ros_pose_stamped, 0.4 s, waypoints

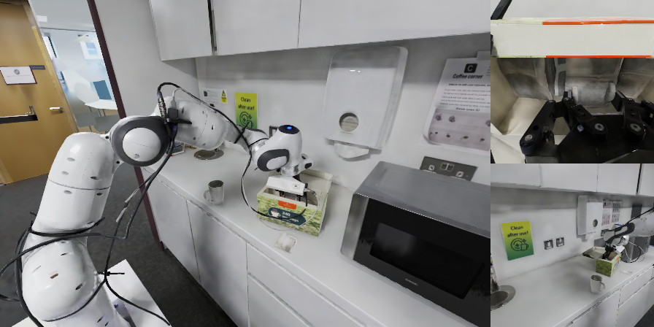R 720 -160 68, 25 6 -97, -27 96 -1, 65. Camera 54 -540 587, 65 63 -42, 68 -73 -3
pose: {position: {x: 0.7195, y: -0.1603, z: 0.0683}, orientation: {x: -0.135, y: 0.982, z: 0.014, w: 0.129}}
gripper: {position: 0.0647}

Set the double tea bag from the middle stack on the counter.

pose: {position: {x: 0.7054, y: -0.1599, z: 0.1033}, orientation: {x: -0.136, y: 0.965, z: 0.030, w: 0.224}}
gripper: {position: 0.0244}
